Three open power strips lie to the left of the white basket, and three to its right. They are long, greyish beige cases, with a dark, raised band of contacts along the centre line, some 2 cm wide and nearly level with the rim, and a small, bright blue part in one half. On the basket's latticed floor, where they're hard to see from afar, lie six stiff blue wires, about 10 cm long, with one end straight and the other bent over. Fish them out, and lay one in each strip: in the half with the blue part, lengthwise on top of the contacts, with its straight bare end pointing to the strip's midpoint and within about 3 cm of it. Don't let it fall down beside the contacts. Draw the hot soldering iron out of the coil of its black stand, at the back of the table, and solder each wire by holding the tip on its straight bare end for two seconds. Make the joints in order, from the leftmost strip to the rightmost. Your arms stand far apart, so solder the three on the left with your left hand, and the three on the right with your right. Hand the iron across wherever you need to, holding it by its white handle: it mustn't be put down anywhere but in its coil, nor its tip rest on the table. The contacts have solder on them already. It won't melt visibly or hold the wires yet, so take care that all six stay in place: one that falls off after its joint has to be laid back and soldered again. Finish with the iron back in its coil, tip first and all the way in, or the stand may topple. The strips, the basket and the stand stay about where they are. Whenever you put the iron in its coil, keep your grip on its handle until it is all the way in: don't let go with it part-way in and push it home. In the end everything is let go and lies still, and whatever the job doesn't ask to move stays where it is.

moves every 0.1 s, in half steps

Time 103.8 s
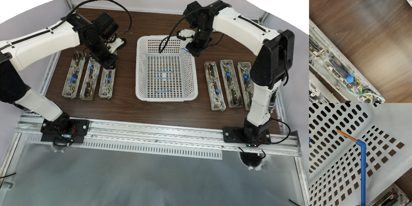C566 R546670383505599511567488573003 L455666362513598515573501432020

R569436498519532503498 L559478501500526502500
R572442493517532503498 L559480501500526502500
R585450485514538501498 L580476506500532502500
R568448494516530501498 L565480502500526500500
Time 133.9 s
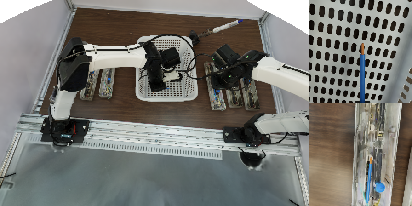C566 R571678349503598520599495511014 L506684345515599501521498402003

R510472543497464474504 L465352523511448494498
R507472552499458474500 L456360524511444496498
R505470550500464480500 L458382524511452496498
R503468558502462477500 L438390528511448496498
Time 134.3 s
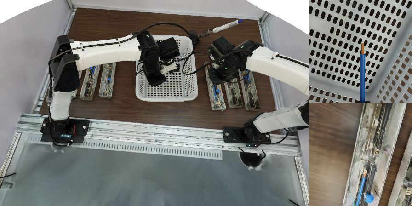C566 R571676355510598519595485527017 L503673345513599503539498408003

R503466560502458475500 L421396533513442494498
R503470550502466479500 L431410533513452494498
R503472552502464479505 L417428535513450496498
R505470552502464479505 L406444542513448496498
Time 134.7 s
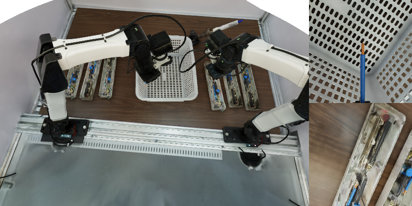C566 R570673361515596522588477542020 L495666345513599506554498416003

R503470552503466481500 L406460540512450498498
R503470558502464479500 L404454544515448495498
R505470558502462477500 L411448547517446491498
R504470554502466479500 L418452543517450491498
